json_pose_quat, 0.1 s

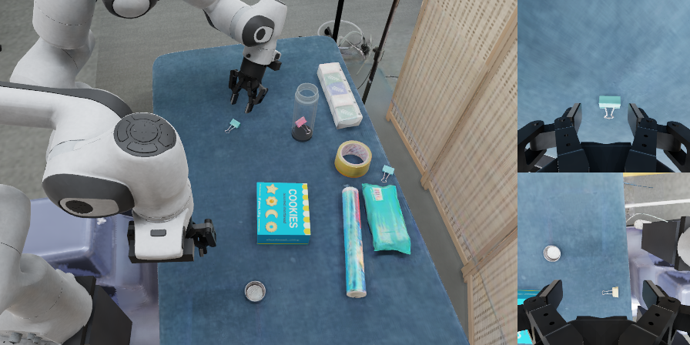R 318 -239 302, -5 0 -100, -100 -1 5, 85. L 441 372 62, -32 -31 -89, 73 -68 -3, 50. Camera 454 -563 999, 3 58 -82, 100 -4 0
{"right": {"position": [0.318, -0.239, 0.302], "rotation": [0.017, 0.711, -0.703, -0.015], "gripper": 0.085}, "left": {"position": [0.441, 0.372, 0.062], "rotation": [0.079, 0.890, 0.394, -0.216], "gripper": 0.050}}

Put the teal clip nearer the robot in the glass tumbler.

{"left": {"position": [0.438, 0.361, 0.061], "rotation": [0.095, 0.889, 0.394, -0.214]}}
